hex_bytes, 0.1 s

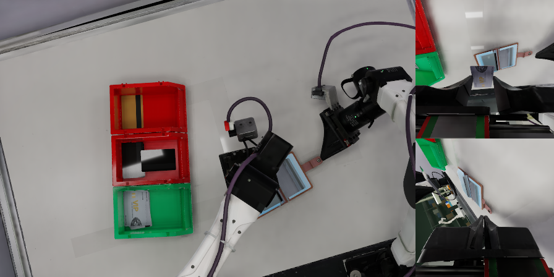R 284 1120 84, -66 62 -43, 53 79 32, 0. L 99 1044 12, 3 98 18, 97 -8 24, 53. Camera 1162, 0 99 11, 100 0 0

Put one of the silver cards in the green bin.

8057DE83C76480B81AD648037557B680B80282E6D1
